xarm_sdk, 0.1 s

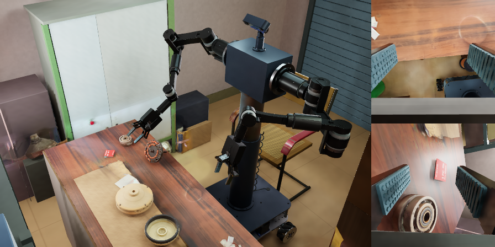R 619 -327 80, 87 5 -50, 49 -26 83, 56. L 475 321 189, 32 -3 -95, -10 -99 0, 82. Camera 1297 1239 1332, -46 -68 -56, -83 56 0
right.set_servo_cartesian([619.3, -327.1, 79.7, 120.9, -14.6, 84.6])
right.set_gripper_position(559)
left.set_servo_cartesian([474.6, 320.8, 189.1, -180.0, -18.7, -5.8])
left.set_gripper_position(830)

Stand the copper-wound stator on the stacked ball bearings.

right.set_servo_cartesian([582.7, -313.4, 84.8, 115.6, 0.7, 93.7])
right.set_gripper_position(586)
left.set_servo_cartesian([474.5, 320.7, 188.9, -180.0, -18.7, -5.8])
left.set_gripper_position(847)
